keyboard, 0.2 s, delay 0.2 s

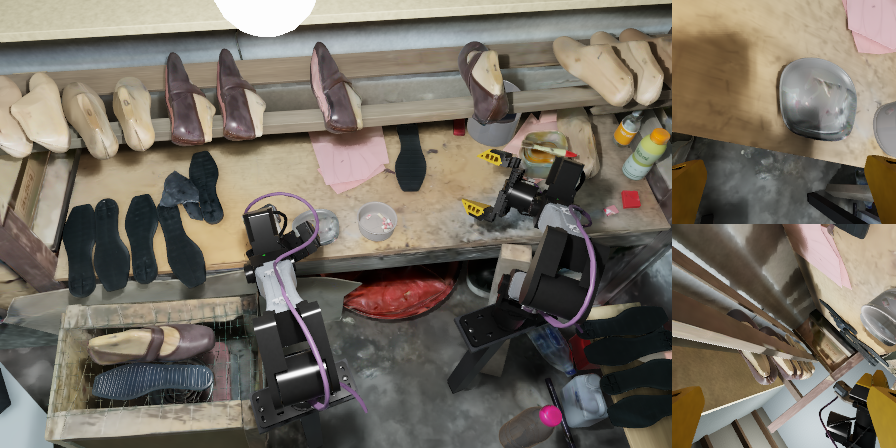R 301 929 676, -81 20 55, -25 74 -63, 92. L -105 1015 562, 11 76 64, 87 -39 31, 92. Camera 1104, 0 86 52, 100 0 0

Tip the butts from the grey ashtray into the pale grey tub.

L> f1 s1
